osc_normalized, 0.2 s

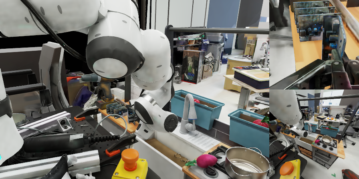R 585 217 58, 14 94 -32, 99 -13 4, 5. Camera 70 -558 512, 53 79 -31, 83 -56 0

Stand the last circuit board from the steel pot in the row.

[0.001, -0.012, 0.048, -0.040, -0.036, 0.041, 1.00]
